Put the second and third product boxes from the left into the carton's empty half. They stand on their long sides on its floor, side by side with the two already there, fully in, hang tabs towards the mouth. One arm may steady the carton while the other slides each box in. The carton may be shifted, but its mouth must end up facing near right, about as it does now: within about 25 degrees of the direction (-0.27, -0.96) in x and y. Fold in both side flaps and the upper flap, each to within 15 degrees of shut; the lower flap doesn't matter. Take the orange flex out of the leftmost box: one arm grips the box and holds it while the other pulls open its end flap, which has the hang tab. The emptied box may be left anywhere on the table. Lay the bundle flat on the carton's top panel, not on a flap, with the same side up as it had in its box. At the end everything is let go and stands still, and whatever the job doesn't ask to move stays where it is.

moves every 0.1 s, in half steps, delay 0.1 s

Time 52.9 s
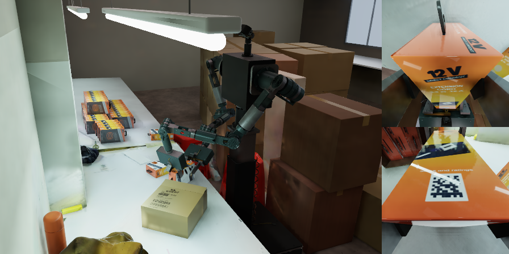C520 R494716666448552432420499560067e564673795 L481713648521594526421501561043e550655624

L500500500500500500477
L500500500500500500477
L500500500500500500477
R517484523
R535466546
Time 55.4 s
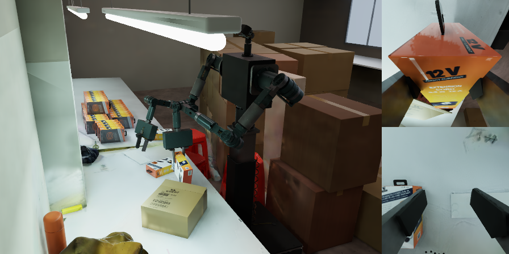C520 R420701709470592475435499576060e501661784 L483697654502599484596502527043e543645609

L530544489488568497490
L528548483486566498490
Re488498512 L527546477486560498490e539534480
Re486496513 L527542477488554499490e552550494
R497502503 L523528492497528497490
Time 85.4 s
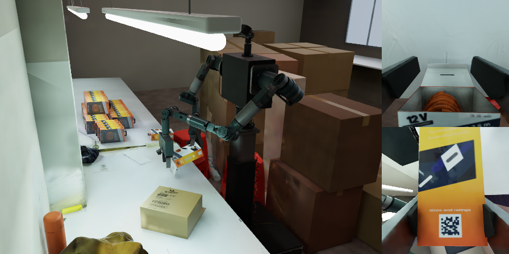C520 R502688685489518402537592513046e512667840 L465707668500600500469500595073e539644626

R487472501505504476490
R483478501506506480490e584524472
R488480499505502487490
R493480499501502488490
R496488500501502493490
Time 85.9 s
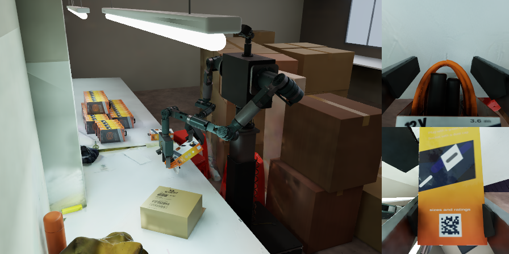C520 R501684685490525404552584516046e532675838 L465707668500600499469500595073e539644626

hold
R507522501493500518490
R512544503488500536490
R519554498494498540490
R516550506498494529490
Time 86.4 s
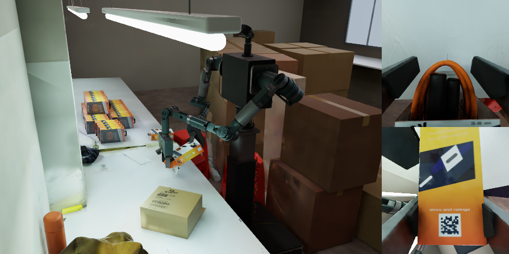C520 R502691685484515402536593509046e519671840 L464707668499600499469501595073e539644626

R504544509492496541490
R502556504488498547490e462488464 L500500500500500500507
R504556498488498542490 L500500500500500500507
R501538497492500526490 L505500502
R501520497497500512490 L513500505
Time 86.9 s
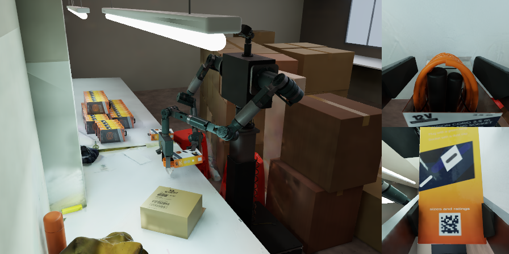C520 R502703687483501401503600500046e498663834 L465707668499600499469500595079e539644626

R502508499499500507490 L519500509
L523500507
L513500505
hold
hold
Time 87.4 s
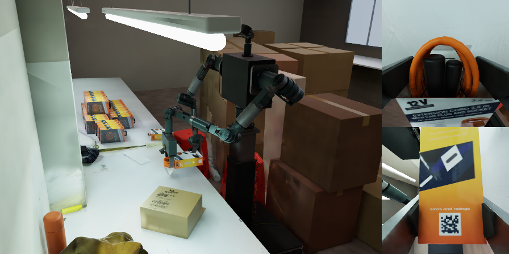C520 R502704687483500401500600500046e498664833 L469707670500600500469500595079e541647625

hold
L499500498500500500460
L500500500500500500460
L500500500500500500460
L500500500500500500460
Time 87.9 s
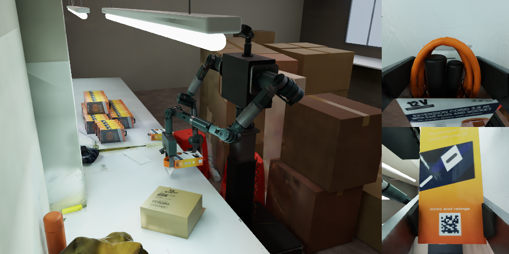C520 R502704687483500401500600500046e499664833 L469707670500600500469500595076e540646626

L500500500500500500460
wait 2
R523500507 L476500491
R549500516 L451500484
R558498518 L444498481
R558498518 L446498482
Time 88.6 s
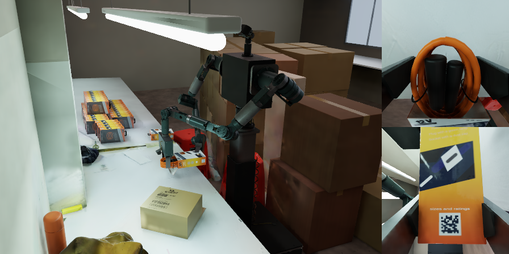C520 R511704689483500401500600500046e502665835 L462708667500600500469500595076e537642626

R533500511 L473468473
R508502503 L498438461
R485502515524496509490 L503422448
R467502530548494520490 L508416435500502500490
R459498536552496523490 L510444415501508502490e507486422
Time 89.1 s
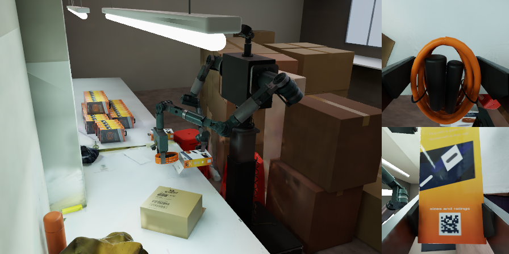C520 R511703692485516402489598518046e514668839 L460692655500600499470501595076e535637619

R461500535551496521490 L511472397501512502490e518494413
R452500539555498520490e735546448 L514492384498514501490
R437508541561502523490e634528417 L515502386500516500490
R438504534559502524490e552520409 L516502388500516500490
R456492519551498521490 L517504385498514501490
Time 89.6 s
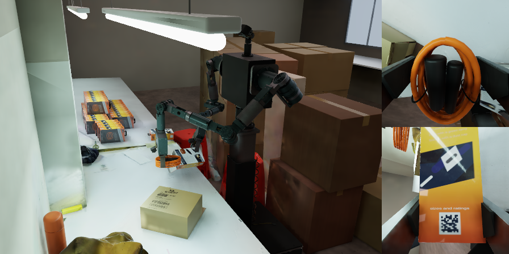C520 R501705701482564425465567566046e549676831 L464689623500600499486501599076e542635597

R462488517549498522490 L519504389500514500490
R462488519547496523490 L518504387500514500490
R470490526547494523490 L518504387498514501490
R471494537550494524490 L518504387500514500490e533496455
R472496534551496521490e432494440 L518504387500516500490e531494460
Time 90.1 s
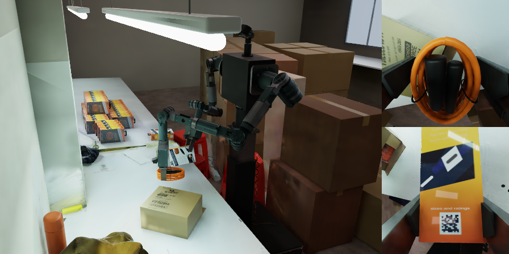C520 R492704709468585458452523585046e543678813 L468689596500600500500500600076e551633583

R472496530550496524490e428490440 L519504389500516500490
R482494513526496515490 L518504392499514498490
R497494497 L517504394499512498490
L510500439500506500490
L504498485
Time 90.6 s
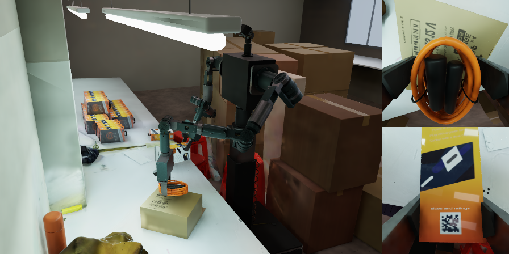C520 R488704713460589477449499586046e533677805 L473691569501600499512501599076e556630574

hold
hold
hold
R500522500 L498522501
R500544500 L500544500
R502546504 L503544501
